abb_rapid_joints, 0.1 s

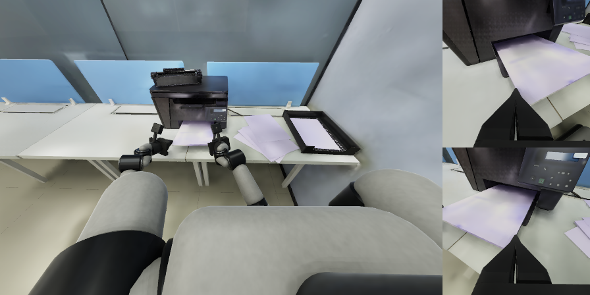R joints 16 -6 -39 -121 -17 49 5, 539 98 61, 84 35 -41, 40 -92 2, 0. L joints 20 29 29 -129 15 40 -43, 540 324 56, 83 -35 -43, -39 -92 -2, 0. Torso joints 522. Base. Camera 61 60 503, 70 0 -71, 0 -100 0
T_ROB_R: MoveAbsJ [16.1,-5.6,-39.0,-120.8,-16.7,49.3,5.0], vmax, fine, tool0;
T_ROB_R: g_MoveTo 0.0;
T_ROB_L: MoveAbsJ [19.7,28.7,29.4,-128.9,14.5,39.7,-42.7], vmax, fine, tool0;
T_ROB_L: g_MoveTo 0.0;
Set_torso [522.1];
Set_base [0.0,0.0,0.0];

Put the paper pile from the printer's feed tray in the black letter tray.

T_ROB_R: MoveAbsJ [16.6,-4.1,-38.4,-122.6,-15.9,49.6,3.6], vmax, fine, tool0;
T_ROB_L: MoveAbsJ [19.4,29.2,30.4,-127.0,15.2,38.1,-45.7], vmax, fine, tool0;
